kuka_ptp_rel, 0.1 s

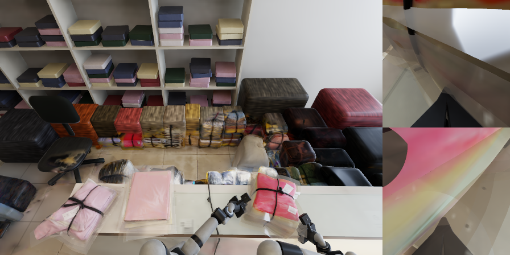R joints -25 80 -74 -69 68 -38 -31, 336 -472 85, 70 38 -61, 49 -87 2, 0. L joints 1 -6 -43 -84 -20 26 -28, 441 -238 80, 34 -78 -52, -92 -38 -3, 0. Camera -52 53 1212, 71 3 -71, 3 -100 -2

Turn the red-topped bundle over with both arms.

R: PTP_REL {A1 -1.31, A2 2.60, A3 -1.73, A4 -3.09, A5 -0.55, A6 -1.15, A7 0.27}
L: PTP_REL {A1 0.11, A2 2.45, A3 -0.93, A4 -5.17, A5 0.73, A6 2.63, A7 -0.26}
